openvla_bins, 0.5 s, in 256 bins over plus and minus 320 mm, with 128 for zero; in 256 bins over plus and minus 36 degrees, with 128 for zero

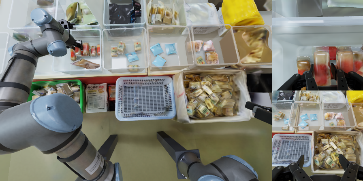R 388 39 313, -6 -31 95, 100 -7 4, 87. L -435 -314 750, -4 3 100, 100 -6 5, 47. Camera 728, 3 -17 -98

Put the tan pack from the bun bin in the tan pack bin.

137 108 160 111 133 114 185 118 142 96 123 129 128 136
